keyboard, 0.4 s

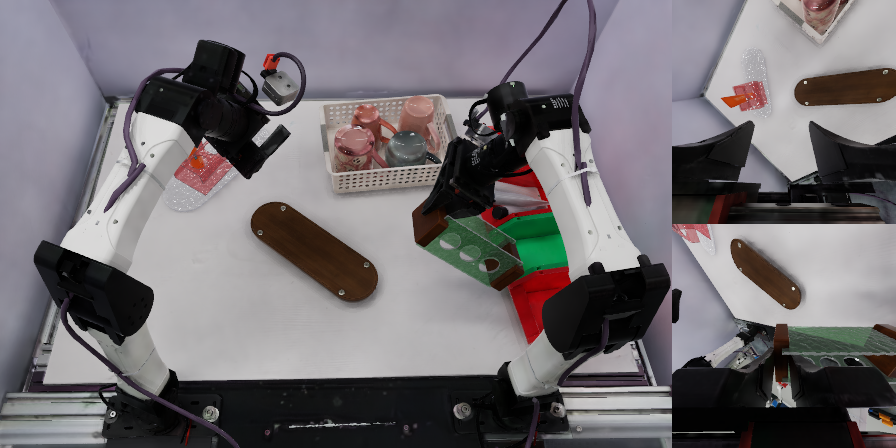R 162 694 445, -52 85 12, 82 53 -22, 19. L -165 677 565, 23 81 54, 69 26 -68, 90. Camera 946, 0 86 52, 100 0 0

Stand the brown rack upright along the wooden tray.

R> a39 f30 w10 k14 e7 j4 x19 L> d37 s29 i1 e15 j6
